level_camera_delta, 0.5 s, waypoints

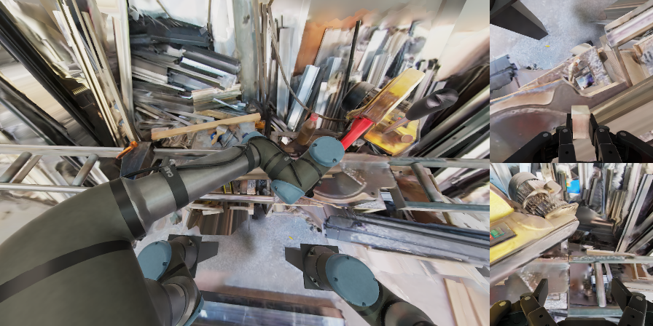R 698 340 249, 6 87 49, 100 -4 -6, 88. L 211 613 227, 7 99 11, -85 0 53, 24. Camera 777, -4 89 46, 100 5 0

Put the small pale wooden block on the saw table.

L504523499500500500476
